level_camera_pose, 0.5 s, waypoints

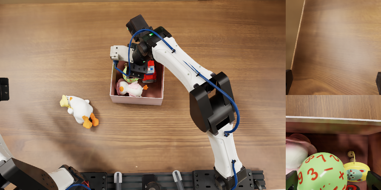R -49 812 372, -43 90 3, 3 -2 100, 75. L -492 696 255, -43 77 47, 90 40 17, 94. Camera 896, 0 95 31, 100 0 0
R488703343457590503503498600075 L377674314457577547590540517094

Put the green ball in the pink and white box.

R491695340459591504512501599078 L377674314457577548590540517094
